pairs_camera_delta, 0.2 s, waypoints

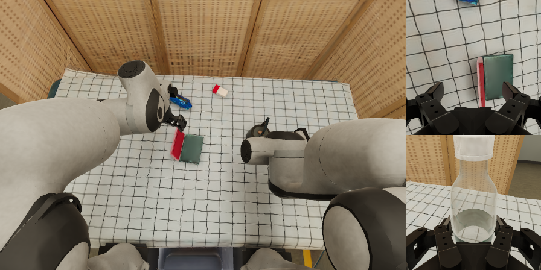R 414 54 802, 88 2 47, 19 90 -39, 56. L -123 -28 826, 15 41 90, 96 16 -23, 85. Camera 874, 1 -38 -93

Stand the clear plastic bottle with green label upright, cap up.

R: position x=-2 y=-4 z=+4 rotation rx=+1.0 ry=+0.0 rz=-1.5 grip=-40 | L: position x=+0 y=+0 z=+0 grip=+1
